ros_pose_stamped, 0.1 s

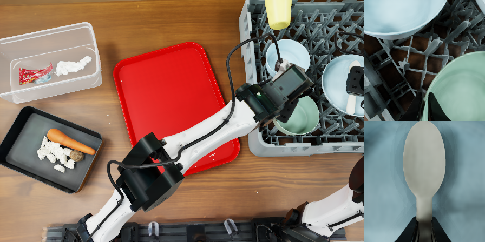R 364 -446 122, 29 -8 -95, -28 -96 0, 13. L 330 -232 137, 38 -44 -81, -58 -80 16, 7. Camera 40 23 891, 30 0 -95, -3 -100 -1
right_pose: {position: {x: 0.3637, y: -0.4463, z: 0.1222}, orientation: {x: 0.978, y: -0.140, z: 0.152, w: 0.021}}
right_gripper: {position: 0.0126}
left_pose: {position: {x: 0.3296, y: -0.2320, z: 0.1369}, orientation: {x: 0.912, y: -0.272, z: 0.259, w: 0.166}}
left_gripper: {position: 0.0068}

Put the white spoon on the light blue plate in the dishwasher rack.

right_pose: {position: {x: 0.3675, y: -0.4528, z: 0.1253}, orientation: {x: 0.976, y: -0.148, z: 0.161, w: 0.022}}
right_gripper: {position: 0.0000}
left_pose: {position: {x: 0.3365, y: -0.2312, z: 0.1399}, orientation: {x: 0.913, y: -0.270, z: 0.259, w: 0.165}}
left_gripper: {position: 0.0000}
